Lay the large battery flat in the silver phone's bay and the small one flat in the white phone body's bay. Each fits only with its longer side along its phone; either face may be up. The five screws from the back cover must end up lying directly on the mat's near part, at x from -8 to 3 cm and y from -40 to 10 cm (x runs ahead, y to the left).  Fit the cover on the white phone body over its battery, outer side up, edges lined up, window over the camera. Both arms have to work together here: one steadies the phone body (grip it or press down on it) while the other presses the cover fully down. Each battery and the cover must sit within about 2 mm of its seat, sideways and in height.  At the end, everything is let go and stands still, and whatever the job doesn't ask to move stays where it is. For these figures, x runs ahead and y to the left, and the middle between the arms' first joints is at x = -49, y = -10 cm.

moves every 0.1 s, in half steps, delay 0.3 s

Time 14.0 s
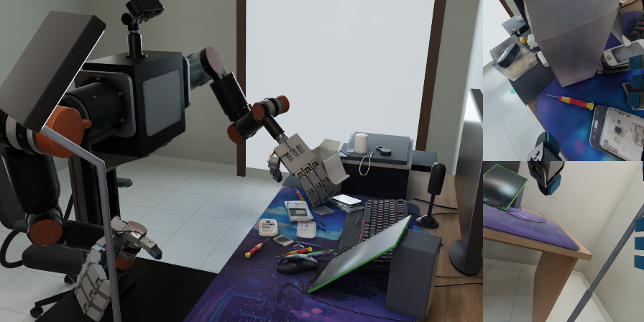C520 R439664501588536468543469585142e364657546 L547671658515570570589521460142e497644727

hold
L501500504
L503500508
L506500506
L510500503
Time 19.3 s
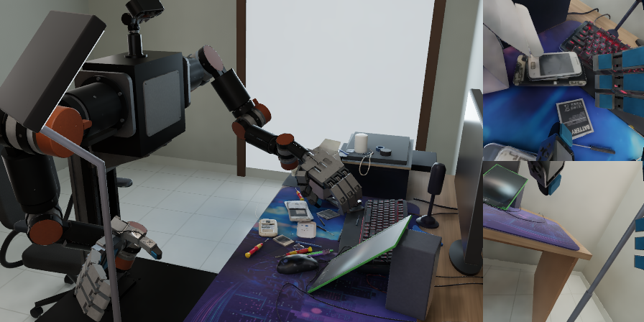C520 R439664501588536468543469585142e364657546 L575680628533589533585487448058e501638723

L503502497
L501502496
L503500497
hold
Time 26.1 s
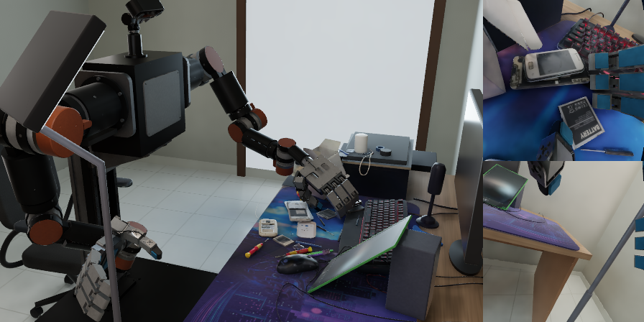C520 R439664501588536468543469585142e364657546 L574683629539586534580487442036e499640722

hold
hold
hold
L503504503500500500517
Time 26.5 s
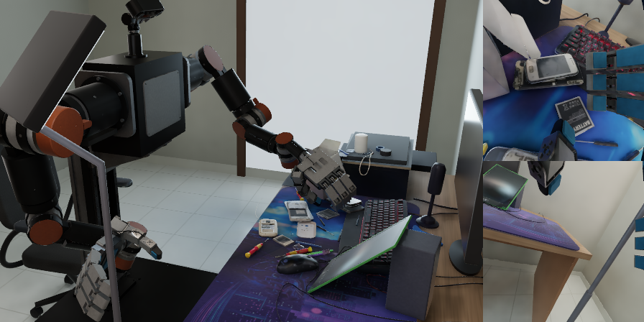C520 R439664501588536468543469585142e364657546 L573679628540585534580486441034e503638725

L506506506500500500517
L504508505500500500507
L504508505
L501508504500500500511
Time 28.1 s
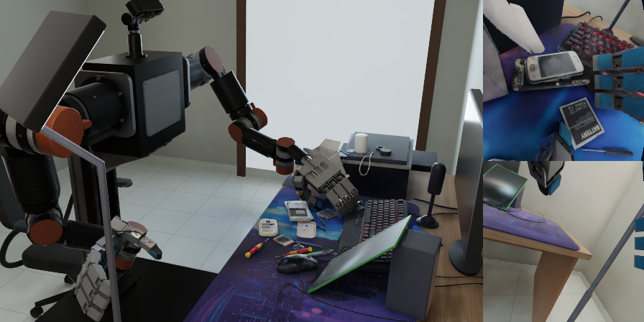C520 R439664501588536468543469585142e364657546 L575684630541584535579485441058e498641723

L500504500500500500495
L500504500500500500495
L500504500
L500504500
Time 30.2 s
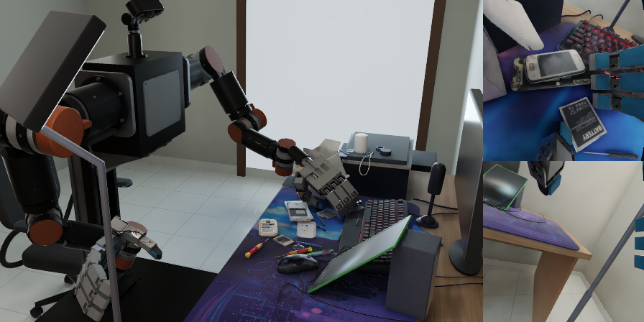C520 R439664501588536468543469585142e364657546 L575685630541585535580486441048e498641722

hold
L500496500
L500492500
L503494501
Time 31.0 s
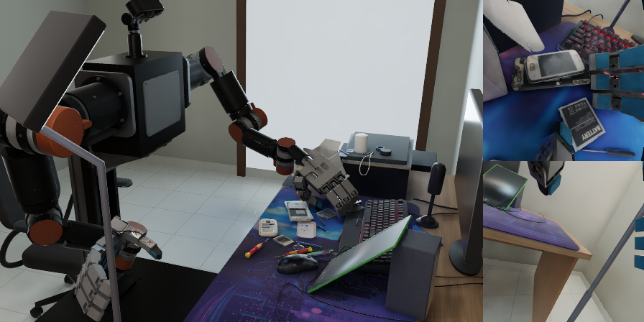C520 R439664501588536468543469585142e364657546 L575684631540585535580486441048e499641722

L500500500
L498504501
L498504501
L500504500
hold
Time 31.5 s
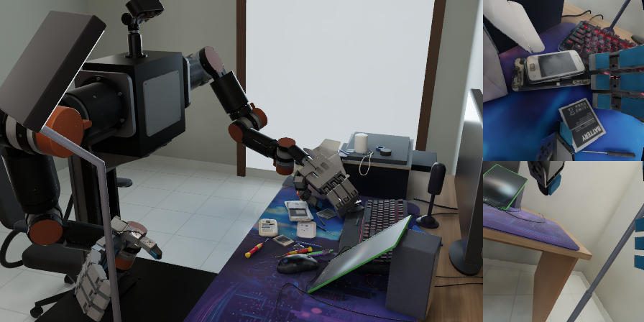C520 R439664501588536468543469585142e364657546 L575685631541585535580486441048e499641722

L500504500
L500502500499500498494
L498502501499500498494
hold
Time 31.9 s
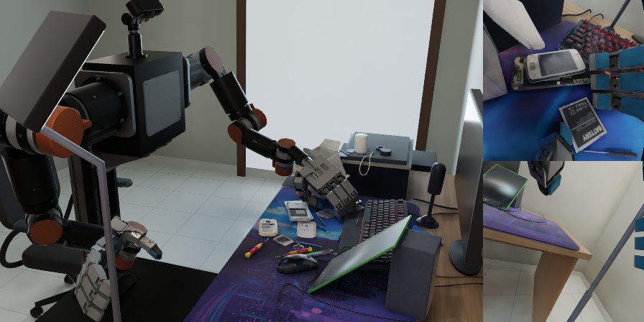C520 R439664501588536468543469585142e364657546 L575685631541585535579486441048e498641722

hold
hold
hold
hold
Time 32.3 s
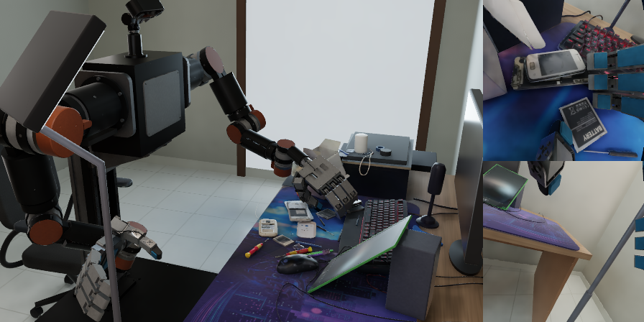C520 R439664501588536468543469585142e364657546 L575685631541584534579485441043e497642722

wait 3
L500498500
L500496500
L500492500
L500490500
L503494501
hold
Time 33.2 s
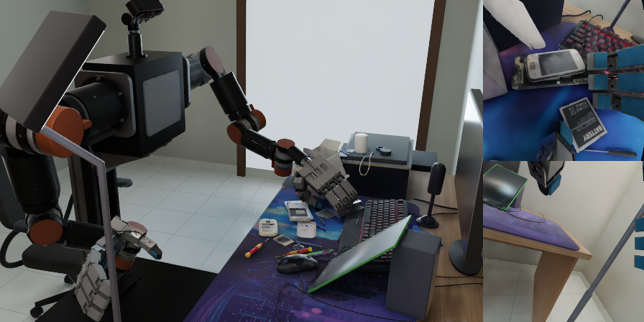C520 R439664501588536468543469585142e364657546 L575684630541585534579485441043e498641722

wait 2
L497488497
L494478496
L487476494
L478478491
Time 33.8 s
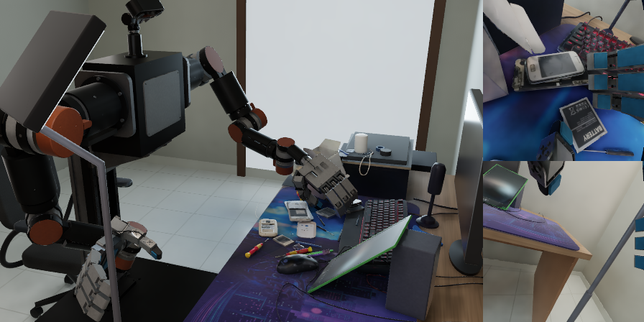C520 R439664501588536468543469585142e364657546 L574683630540585534580486441043e500640724

L488488496
L500496500
hold
hold
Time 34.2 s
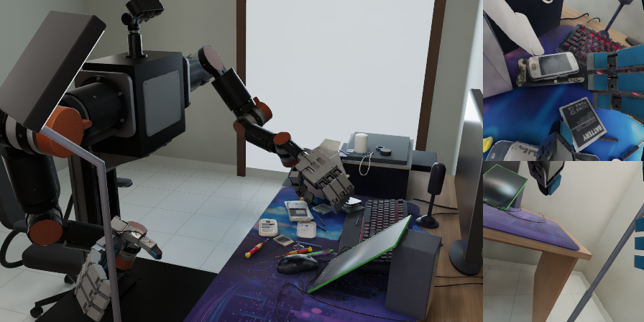C520 R439664501588536468543469585142e364657546 L571679629541584534579485441043e503638728

L499498498e502498499
L497496491496498501500e501498496
L495492481494494500500e497500491
L492488473489490500500e493500486
L491484469487488498500e491502482
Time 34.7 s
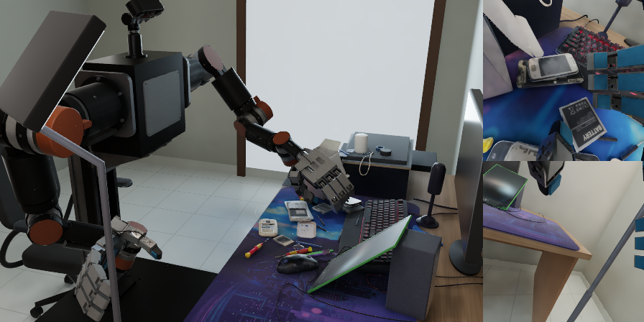C520 R439664501588536468543469585142e364657546 L571678628541585534580485442043e504638727

L486486467485488501500e490500478
L485486465485484501500e487500475
L485486469485480501500e485500471
L479490471485480505500e485500471
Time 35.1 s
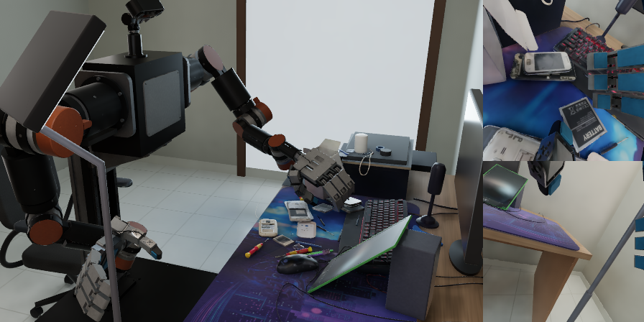C520 R439664501588536468543469585142e364657546 L569675622538588529585479451043e502638724

L479492478487478505500e483498470
L477494485489474504500e482498468
L475500490489474506500e480496467
L473504497492474507500e480496467
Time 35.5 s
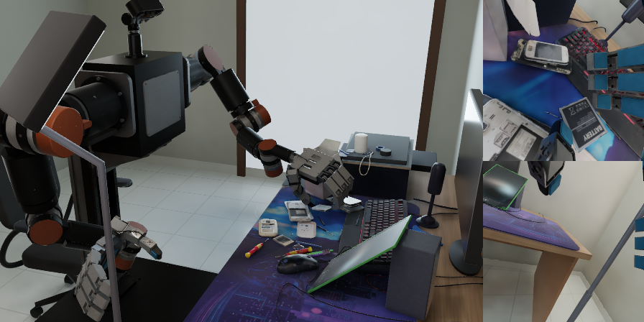C520 R439664501588536468543469585142e364657546 L566673617531591525592477469043e498638718

L470506506496472508500e480494467
L468508512498472507500e480494469
L466510517500472506500e481494471
L465510521502474506500e482494475
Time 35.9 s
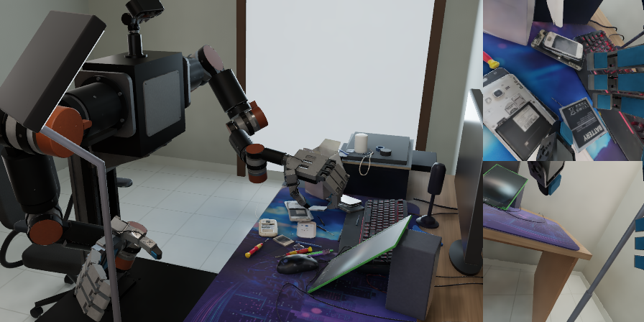C520 R439664501588536468543469585142e364657546 L561673617521594527598481492043e494637711

L466510525502476506500e483494476
L466510525504480505500e484494480
L466508525506480504500e486492479
L471504521505484502500e487492481
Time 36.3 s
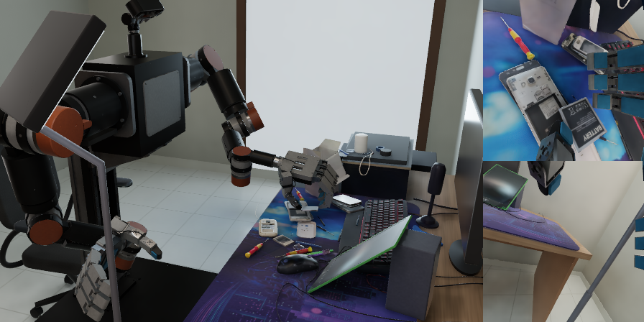C520 R439664501588536468543469585142e364657546 L554676623510594531598485512043e490636705

L478502516503488503500e491496486
L483502512501490504500e492496490
L491500505e495498493
Le499498498
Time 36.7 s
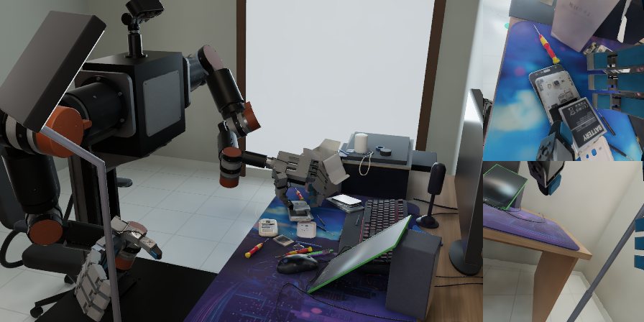C520 R439664501588536468543469585142e364657546 L548678628503593536596488525043e488635702

hold
hold
hold
hold
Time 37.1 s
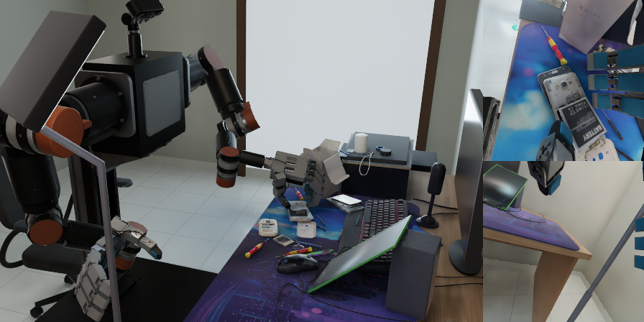C520 R439664501588536468543469585142e364657546 L547678629501593537596489526043e487634701

L499500498501500497500
L499502498
L499504496
L499504496
L499502498502502499500
L500504500
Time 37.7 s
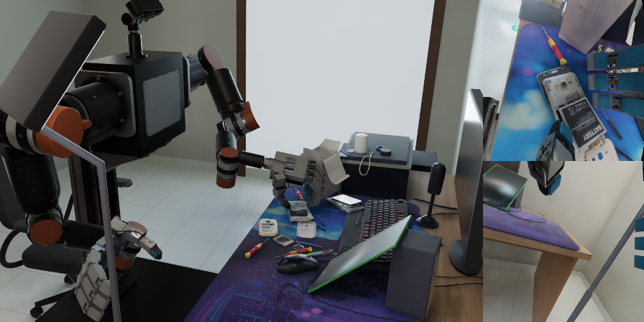C520 R439664501588536468543469585142e364657546 L547679628502593537596488527043e487634701

L500504500
L500504500
L500506500
L500504500
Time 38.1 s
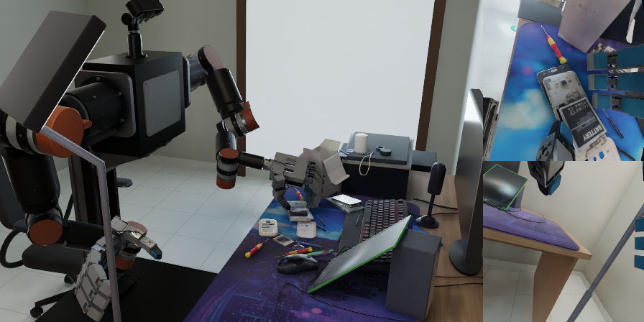C520 R439664501588536468543469585142e364657546 L547679628502593537596487526043e487634700

hold
hold
hold
hold
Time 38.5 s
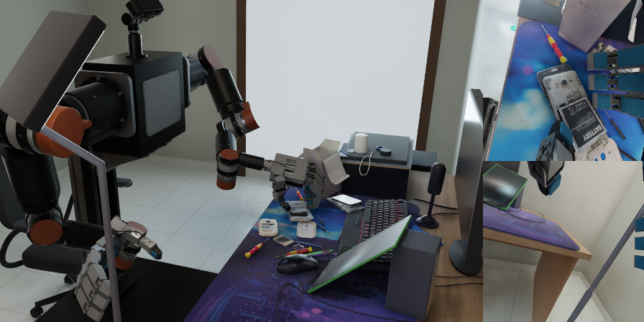C520 R439664501588536468543469585142e364657546 L547680628502593538596487526043e486634700

L499502498
L499506498
L500506500
L500504500
L500502500500500500517
L500500500500500500517
L500498500500500500507
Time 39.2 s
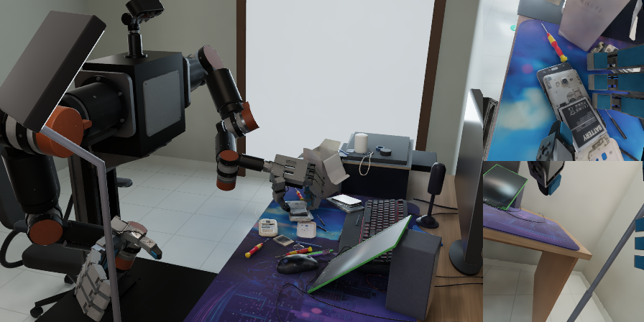C520 R439664501588536468543469585142e364657546 L547681628502593538596487526043e486634700

L500496500
L500484500
L500472500
L500482500
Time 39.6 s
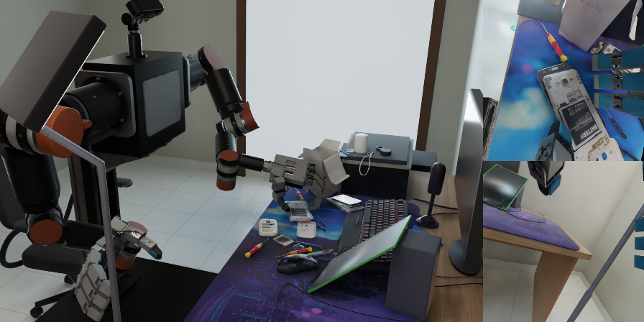C520 R439664501588536468543469585142e364657546 L546680628503593538596487525055e486634700

hold
hold
hold
L504498499499502498500e503500503
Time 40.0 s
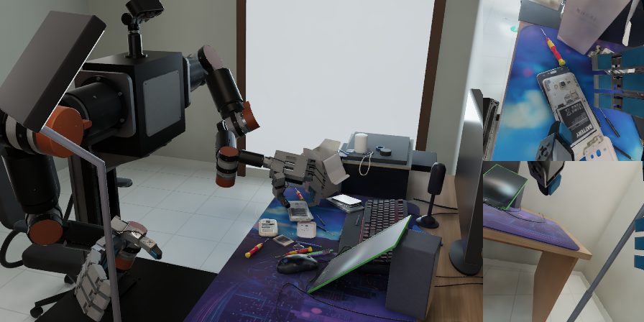C520 R439664501588536468543469585142e364657546 L546677628503593538596487525056e487634701

L516492496498508494500e517502517
L530484495497518491500e534506536
L538476499496526489500e550506556
L536472504498532488500e560500572
L527472509500538487500e567494584
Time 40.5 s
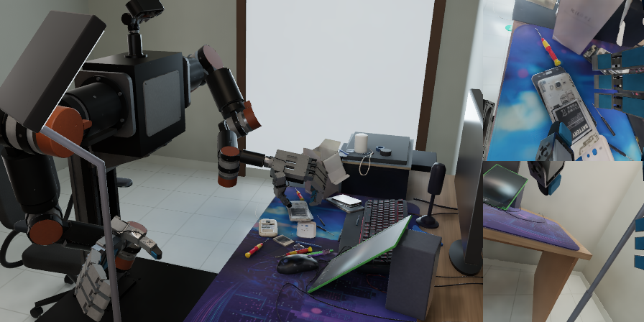C520 R439664501588536468543469585142e364657546 L550675627509593535597484519056e492634706

L513474519502542489500e570486600
L495480532505544492500e567476608
L476486545509546495500e561466614
L460492559512546498500e551458616
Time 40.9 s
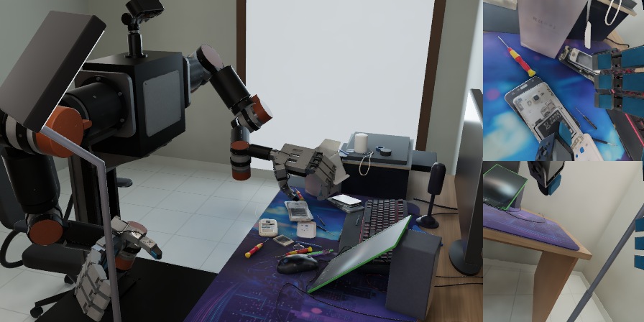C520 R439664501588536468543469585142e364657546 L554669628526592529596476490056e504633723

L446496568511542502500e541452613
L437500574512536504500e529450602
L437502572513532506500e518452589
L442500564512526509500e510456573
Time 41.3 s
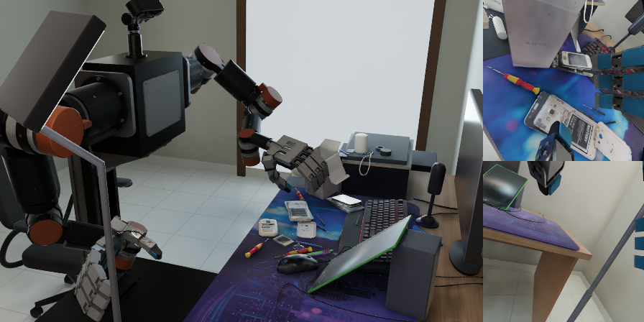C520 R439664501588536468543469585142e364657546 L545667640537590524587477456056e515625746

L455500551509518507500e505466554
L474500529503510503500e500482530
L491500510e500494511
L501500502
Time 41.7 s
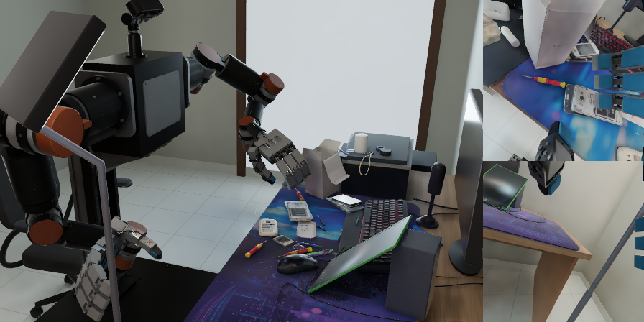C520 R439664501588536468543469585142e364657546 L532667653537590524577486437057e518616762

hold
hold
hold
hold
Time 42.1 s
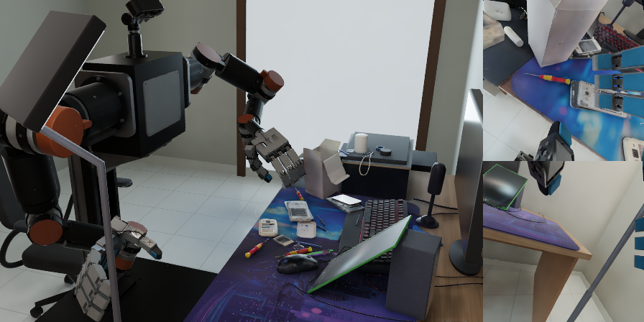C520 R439664501588536468543469585142e365657546 L531667654537590524576486436057e519615765

R506502498e503500497
R526508495505496502500e512504491
R552512492511490507500e522506484
R577516489515484507500e531508474
R599516492518478508500e543508467
R621512499517472513500e553506459
R639506509516466515500e564504453
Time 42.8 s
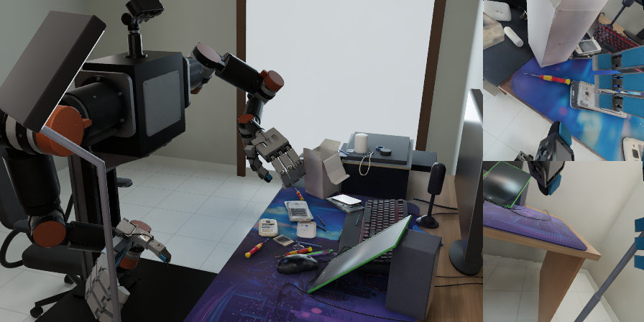C520 R450667500588542478539464585142e370658542 L531667654537590524576486436057e519615765

R649496525514458516500e571498449
R658484543511450519500e575492443
R656472560506444521500e581484441
R652460579499438522500e584476440
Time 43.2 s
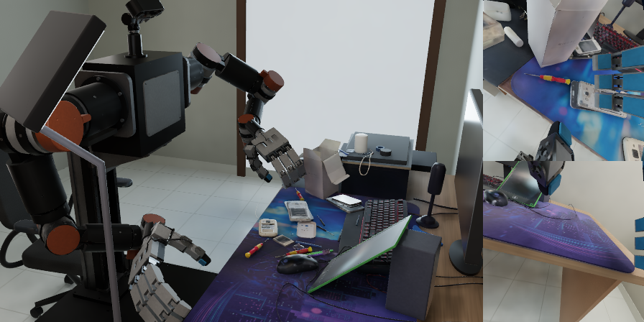C520 R480670502583555508521456588142e383658532 L531667654537590524576486436057e519615765

R638450593491434522500e584466440
R614442603482432519500e582458438
R591438610475430518500e578450440
R571438613468428518500e576442440
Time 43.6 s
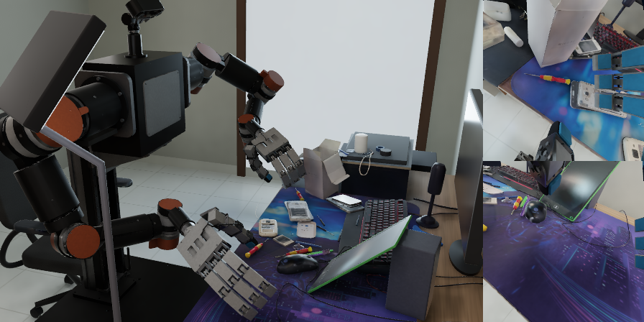C520 R512663520558570542486457589142e399653520 L531667654537590524576486436057e519615765

R546442604463432516500e569436445
R527446599460434512500e564430447
R509452584458438509500e554430450
R496460570457440505500e545430454
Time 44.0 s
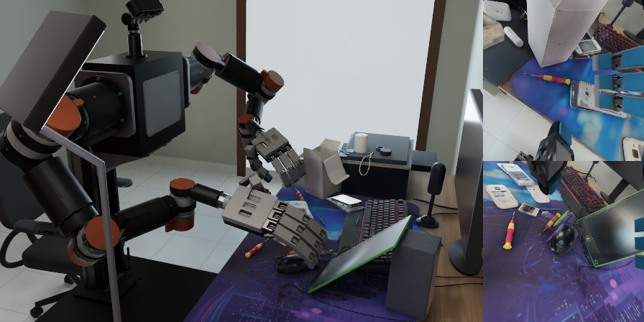C520 R528652545520587545444473578142e415641507 L531667654537590524576486436057e519615765

R487466558460446502500e536430457
R482470545464452500500e531432463
R478474533468456499500e523438468
R478478523470462498500e518444474
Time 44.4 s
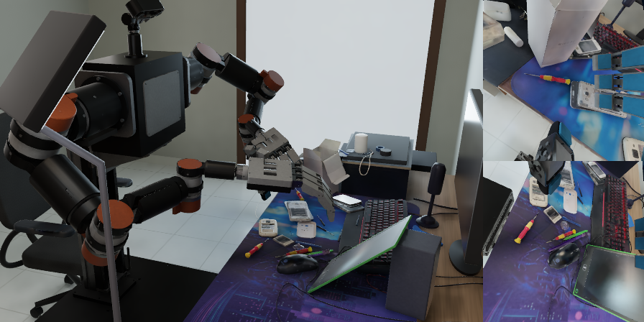C520 R527643562499598518414490550142e426627497 L531667654537590524576486436057e519615765

R481482518476470498500e514452480
R486484514482478498500e510462486
R488490507487484498500e507472489
R492494503493490498500e502484493
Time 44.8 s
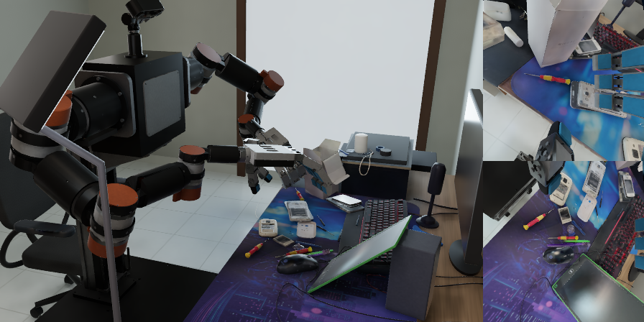C520 R522639568498600494403499523142e430615491 L531667654537590524576486436057e519615765

Re501494497
hold
hold
hold
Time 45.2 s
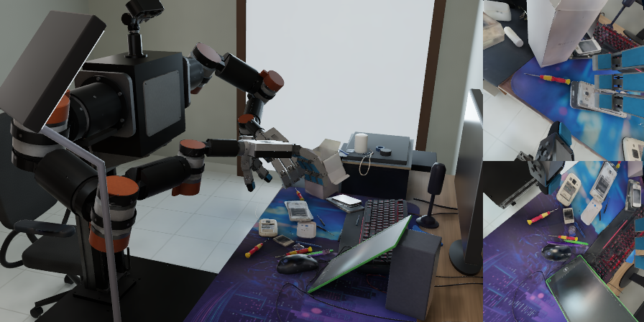C520 R521638569500599488401502515142e431610489 L531667654537590524576486436057e519615765

hold
R503504501e503500501
R506518504497496503500e505502507
R512536509493490505500e507508514
R517550513493486505500e509514520
R520562514490484508500e512516528
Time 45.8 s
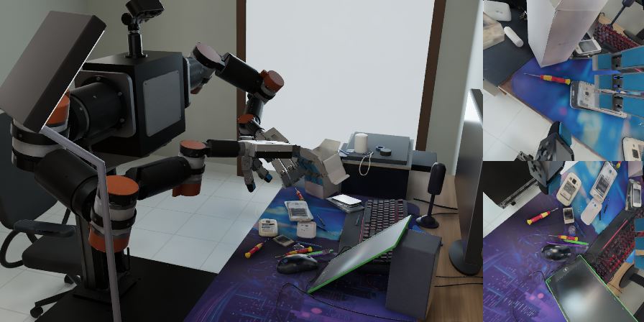C520 R521639569499599486401501514142e432611490 L531667654537590524576486436057e519615765

R521570516490482508500e514520533
R520574520491478505500e511522536
R519576518491478503500e512524540
R518572519494478502500e511524543
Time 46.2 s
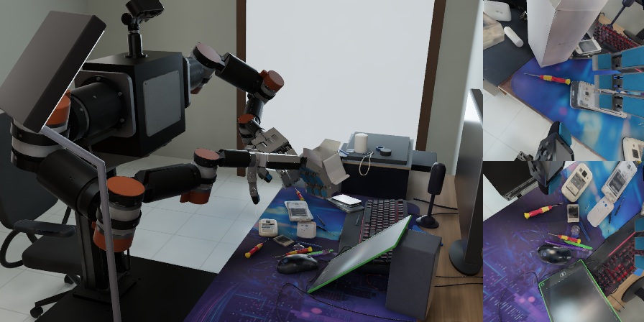C520 R525652572497598479400497501142e434614496 L531667654537590524576486436057e519615765

R515568518496476499500e509524543
R513560519497476497500e508524546
R512552515498478494500e506524547
R511544513501480491500e503522544
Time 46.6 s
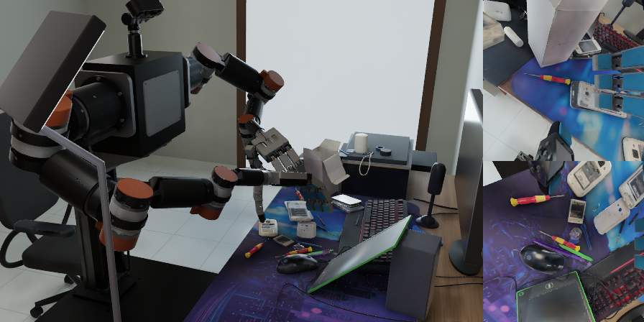C520 R530668576501596474402496482142e436619505 L531667654537590524576486436057e519615765

R509534514501482491500e502518542
R507526512500486489500e502516540
R506518511502488489500e499514532
R503512508503490490500e500510530
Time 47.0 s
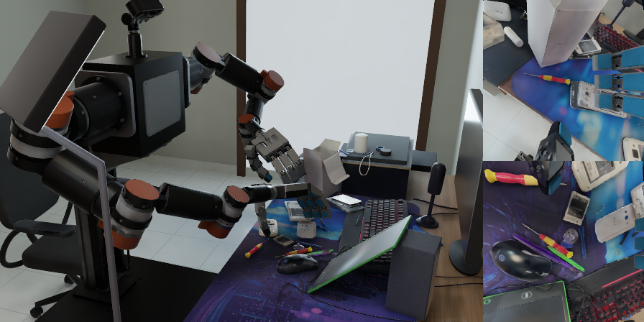C520 R532677579511596474406502467142e437623514 L531667654537590524576486436057e519615765

R504508505502492493500e499508522
R501504504e501502515
Re499502503
hold
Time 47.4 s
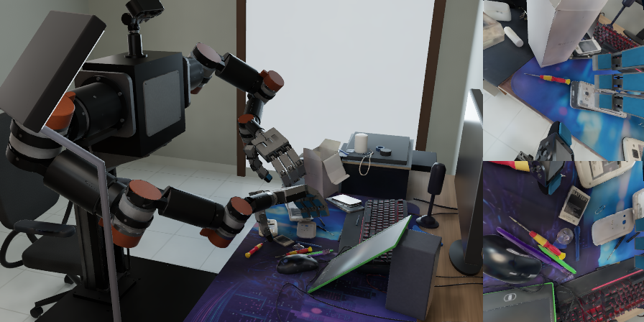C520 R533680581521595477409510459142e437625519 L531667654537590524576486436057e519615765

hold
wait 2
R500500500499500498460
R500500500499500498460
R500500500500500500460
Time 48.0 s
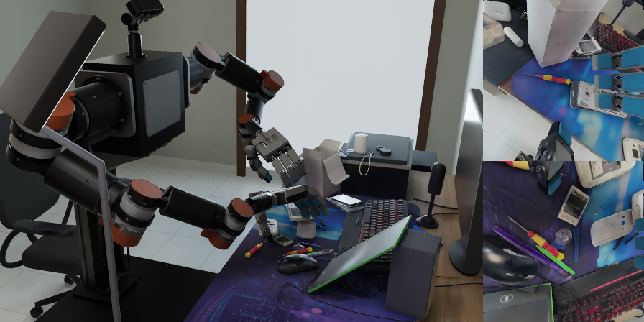C520 R533680581521595477409510459142e437626521 L531667654537590524576486436057e519615765

R500500500500500500460
hold
R500500500500500500495
R500500500500500500490
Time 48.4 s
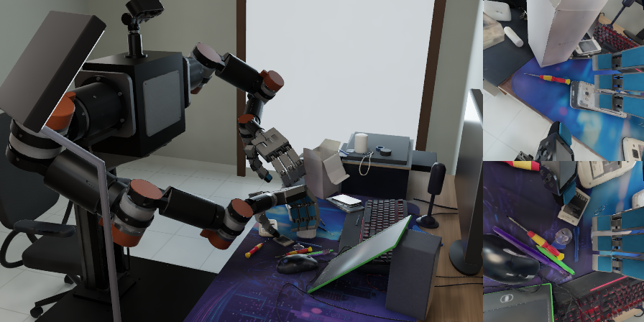C520 R533680581521595476409510459051e437626521 L531667654537590524576486436057e519615765

hold
hold
hold
hold
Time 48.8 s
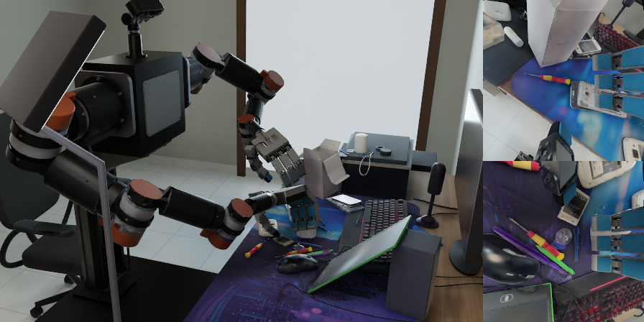C520 R533680581521595476409510459044e437626521 L531667654537590524576486436057e519615765

R500504500
R499508498
R498508501
R498506501
R498506501
R498506501
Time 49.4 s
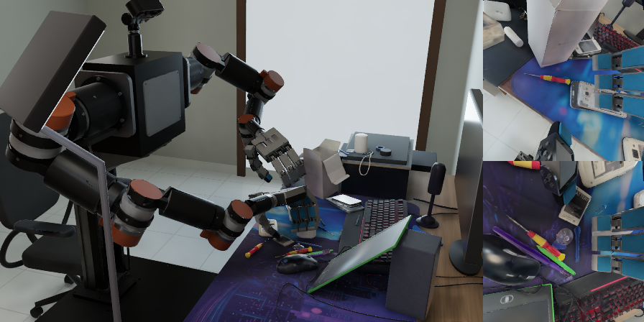C520 R533681580521595476409510459044e437626521 L531667654537590524576486436057e519615765

R498506501
R500504500
R500504500499500498495
R501506502499500498495
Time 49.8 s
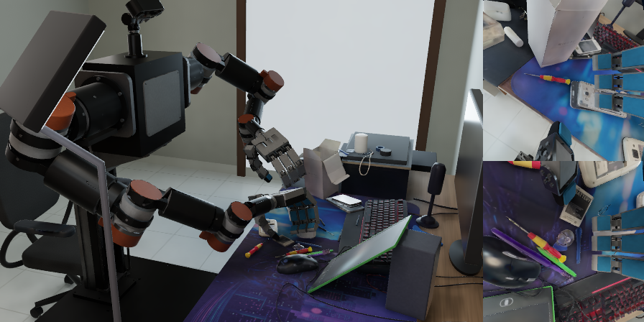C520 R533683580521595476409510459044e437627522 L531667654537590524576486436057e519615765

R501506502
R499504503
R500504500
R500504500
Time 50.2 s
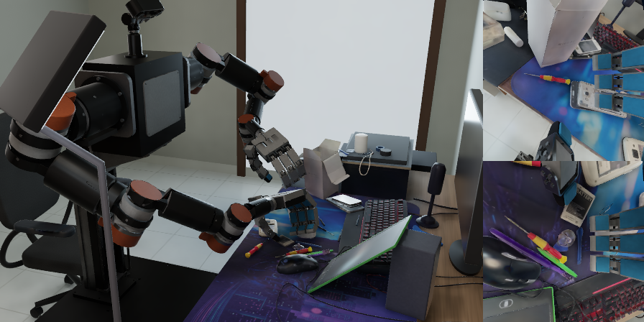C520 R533684580522595476409511459039e437627523 L531667654537590524576486436057e519615765

hold
R500504500
R500504500
R501504502
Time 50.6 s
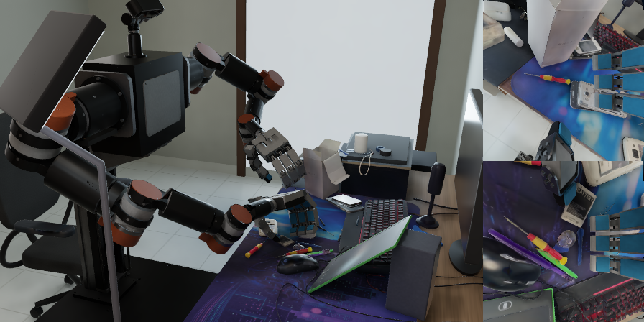C520 R533684580522595476409511459039e437628525 L531667654537590524576486436057e519615765

hold
hold
hold
hold
